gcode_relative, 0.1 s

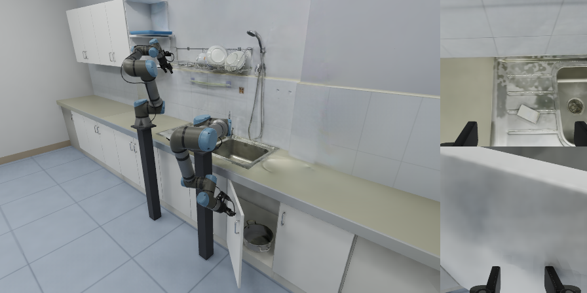R -52 -688 557, 74 -17 -66, -23 -97 0, 45. L 380 439 1341, 48 0 -88, -1 -100 0, 87. Camera -1088 -1492 1600, 69 61 -39, 66 -75 0

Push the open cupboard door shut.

T1 G91 G1 X22.6 Y-11.8 Z2.6 A-0.1 B-0.4 C2.1 S45.5
T2 G91 G1 X0.0 Y0.0 Z0.0 A0.0 B0.0 C0.0 S87.2
